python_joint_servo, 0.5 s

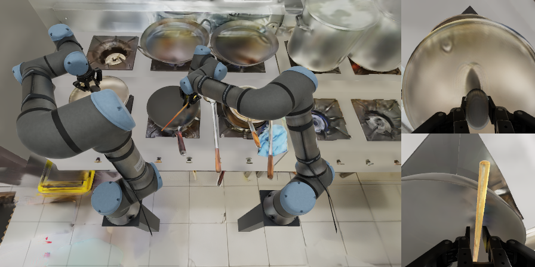R joints -49 -131 -76 -70 117 75, 536 83 88, -38 27 -89, -59 -81 1, 23. L joints -58 -96 -100 -74 90 -17, 514 521 240, 0 0 -100, 75 -67 0, 35. Camera -173 32 1069, 48 -2 -88, 0 -100 2
right.servo_j([-0.857, -2.281, -1.329, -1.229, 2.035, 1.312])
right.gripper.move(0.023)
left.servo_j([-1.018, -1.679, -1.742, -1.295, 1.576, -0.298])
left.gripper.move(0.035)

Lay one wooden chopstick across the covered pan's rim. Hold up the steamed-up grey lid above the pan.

right.servo_j([-0.844, -2.206, -1.342, -1.253, 1.980, 1.312])
right.gripper.move(0.022)
left.gripper.move(0.001)
